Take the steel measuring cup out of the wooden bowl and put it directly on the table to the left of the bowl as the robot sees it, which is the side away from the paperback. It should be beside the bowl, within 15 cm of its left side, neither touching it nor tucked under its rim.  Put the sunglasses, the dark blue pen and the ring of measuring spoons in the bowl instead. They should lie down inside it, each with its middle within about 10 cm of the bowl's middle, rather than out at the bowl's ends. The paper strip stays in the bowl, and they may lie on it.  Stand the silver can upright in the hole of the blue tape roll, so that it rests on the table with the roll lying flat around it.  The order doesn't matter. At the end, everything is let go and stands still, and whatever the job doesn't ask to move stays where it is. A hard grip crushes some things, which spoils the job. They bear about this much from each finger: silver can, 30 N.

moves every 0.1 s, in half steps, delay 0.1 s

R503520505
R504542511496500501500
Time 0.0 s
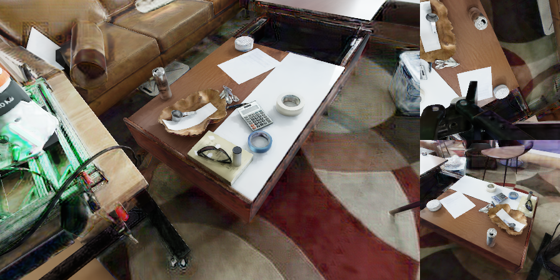C551 R408511435512593534458474587087e339442311

R509582520493500503500
R512614528490500502500
R516646537487500504500
R518664543487500506500
R521674546487500508500
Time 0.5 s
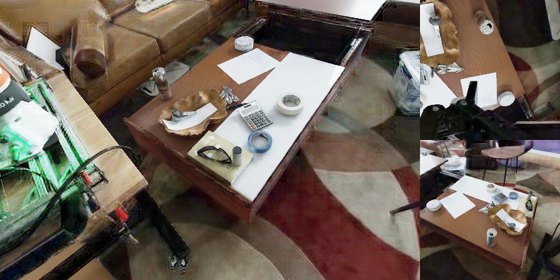C551 R410527438512595530457478587087e345436320

R523678546484502510500
R523678548484502510500
R524678552484502510500
R523674558484502510500
R521666562486502510500
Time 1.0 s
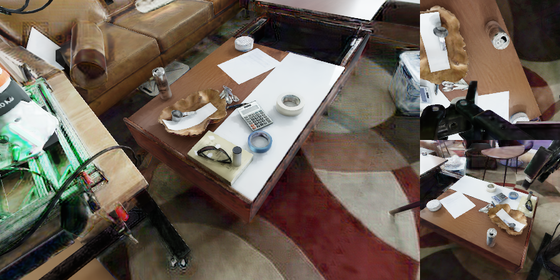C551 R415562444510598519457487589087e368429349

R514626555492502511500
R514630555494504513500
R516638555492504511500
R522658556491504509500
R519676558489504508500
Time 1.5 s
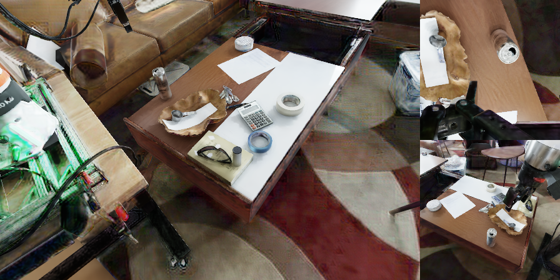C551 R418587451505599512457491590087e396438372

R519686560487502508500
R521688560485502506500
R523676558485500504500
R524662554488500502500
R523630544490500500500
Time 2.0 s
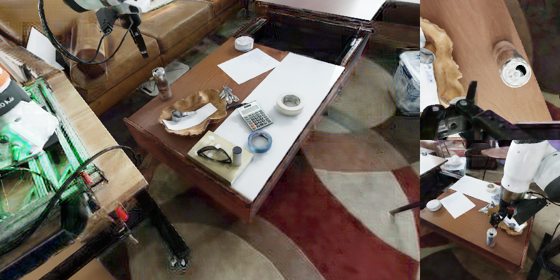C551 R420615458500600505458496590087e410456392

R523604536490500498500
R521564523492500497500
R518532513494500497500
R513510506495498495500
R512500500495498495500
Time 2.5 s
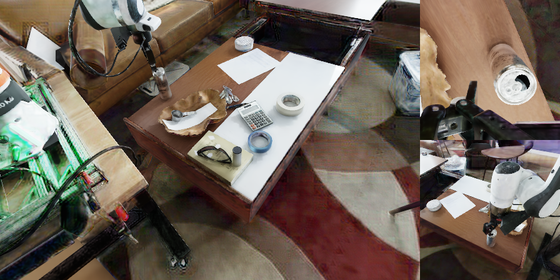C551 R421631464498600502459497591087e415472401

R509498495495498495500
R507498493495498495500
R507498493494498497500
R505498495
R504496499
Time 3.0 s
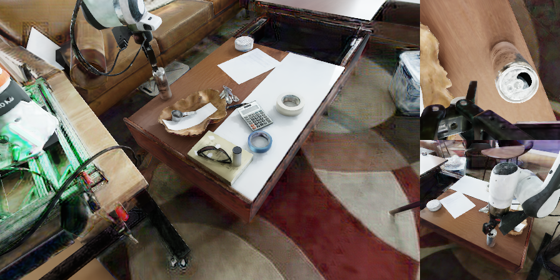C551 R422631464499600500458500591087e415472402

R502496498
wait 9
R496500497
R505506509
R511514522
R510534524
R508554524
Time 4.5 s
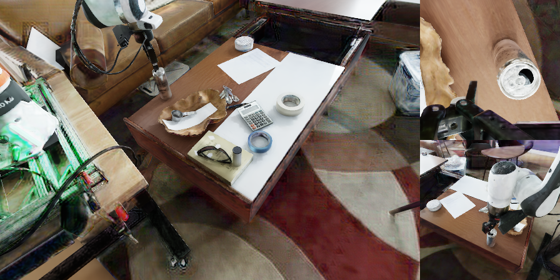C551 R424631464500600499458501591087e415473402

R503576519
R502590514
R501594516
R501594520
R503572523506500499500
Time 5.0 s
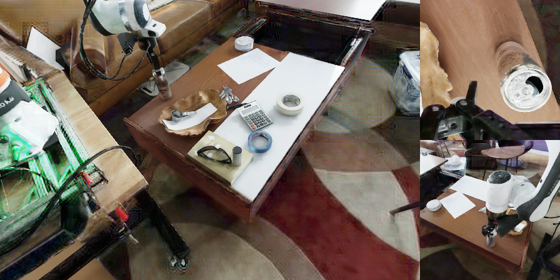C551 R424641464499600497458503591087e415480405

R503552523506500499500
R503534521506500499500
R503522521506500499500
R503518519506500501467
R501518516506500501467
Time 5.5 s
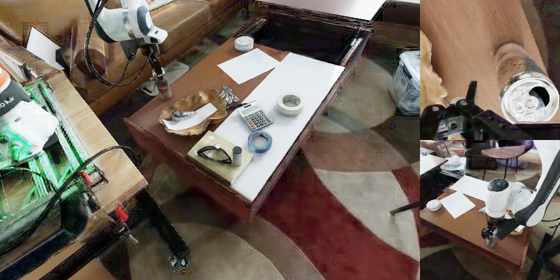C551 R424645465500600498457502590084e415485407

R500518512504500501470
R501516508504500501480
R499510504502500500490
R500504502
R500504500
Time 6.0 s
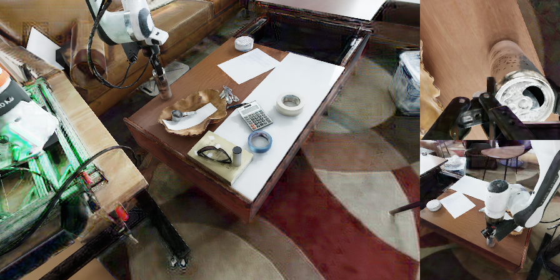C551 R425647467500600500457500590054e415487408

R498504500
R498504498
R498504498
R498504498
R500504498
R500482498
R501462496
R501422496
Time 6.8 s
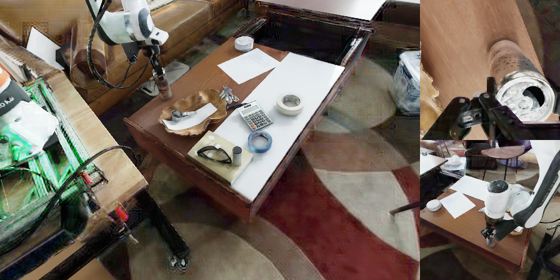C551 R424647467500600500458500591054e415486408

R499384496
R497356493
R495342483
R492374472494496501500
R493410465493496503500
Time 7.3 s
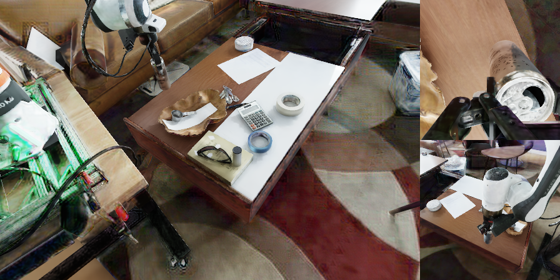C551 R426632471501600503460498591054e414477405

R492444462493496503500
R491464466493496503500
R492470470495496503500
R494470477495496503500
R497470481
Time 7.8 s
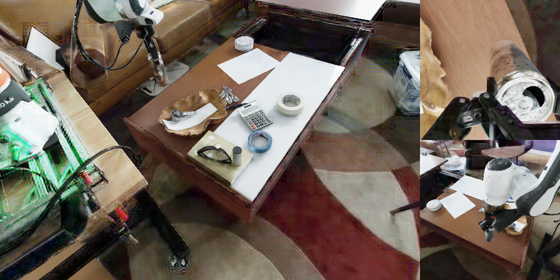C551 R425628469500600501459499591054e413471402

R500474488
R499482494
R498492498
hold
R500506502
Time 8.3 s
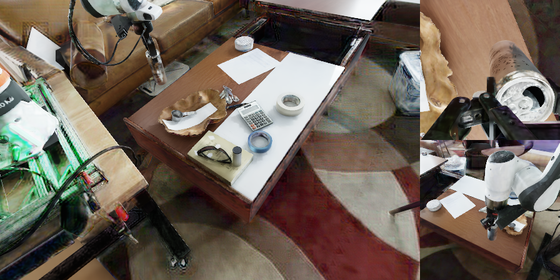C551 R424624466499600500458500591054e414467399

R501508504
R501506504
R501506504
R501506504
R501506504
R501506504
R501506506
R503506507
R503504507
R503504507
R501502504
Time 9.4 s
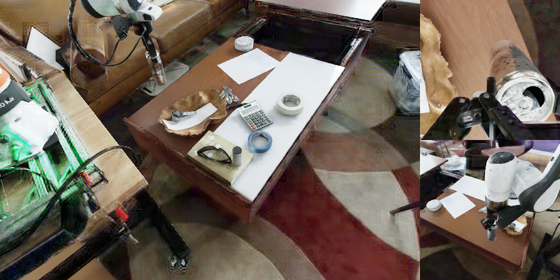C551 R424624466499600500458500591054e414468399

hold
hold
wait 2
R518500487
R535500473
R569500446
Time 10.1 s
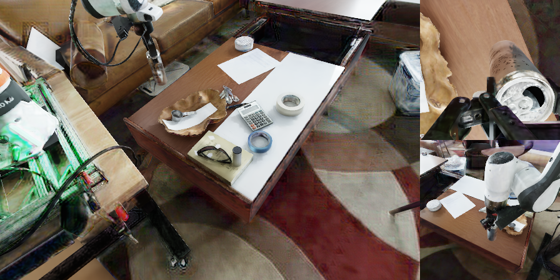C551 R425625466499600499458500591054e415468399

R593498423
R617496401
R627494386
R630490381
R628486380
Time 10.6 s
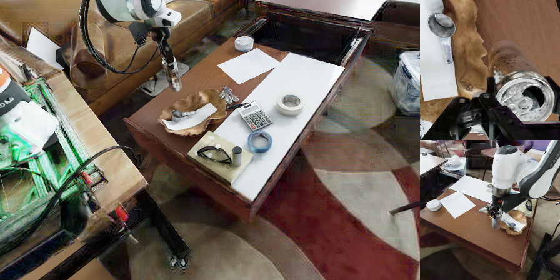C551 R449627450500600499459501591054e424468391

R626484382
R623482384
R621482387
R622484392
R624484396
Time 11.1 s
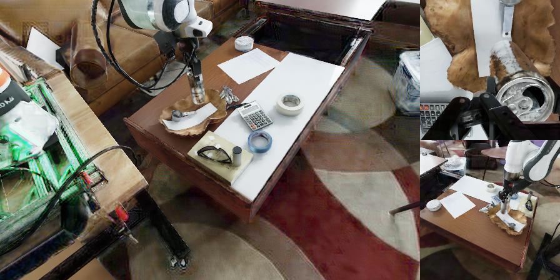C551 R473626429500600499459501591054e434468378

R625486398
R625492398
R627498400
R629502401
R631504403
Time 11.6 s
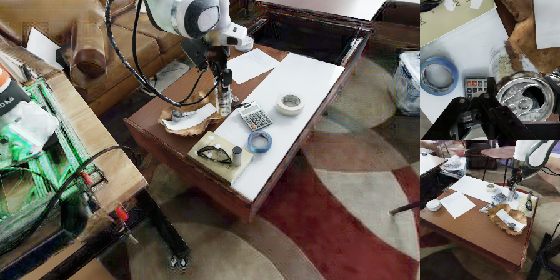C551 R501624405501600499459502591054e443470362

R633506403
R634506406
R618530419
R604556433
R564574463
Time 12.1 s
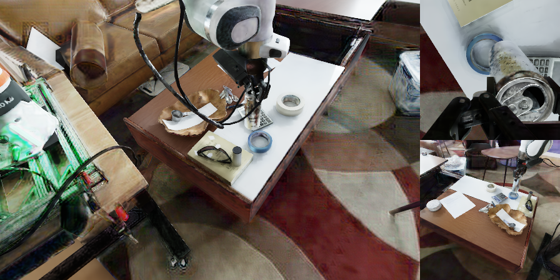C551 R525625386501600498458502591054e449479352

R536584487
R516562502
R509536505
R509512505
R509498505
